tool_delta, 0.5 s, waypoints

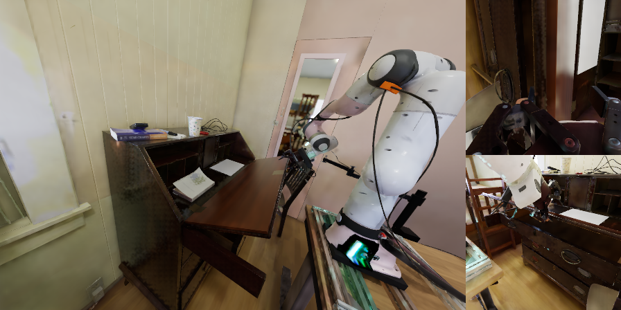R 413 303 884, -65 69 31, -61 -72 32, 71. Camera 438, 5 32 95, 99 -16 0

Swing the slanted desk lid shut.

R500577486501499498499
